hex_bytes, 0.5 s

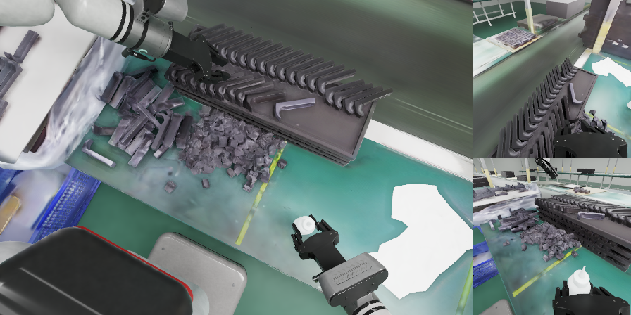R 147 668 29, -31 64 70, 91 -1 42, 37. L -31 516 320, 66 74 10, 15 0 -99, 27. Camera 763, 0 96 26, 100 0 0

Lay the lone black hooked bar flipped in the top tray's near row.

6947EA8387FF8007FD9AA800800800800800800918
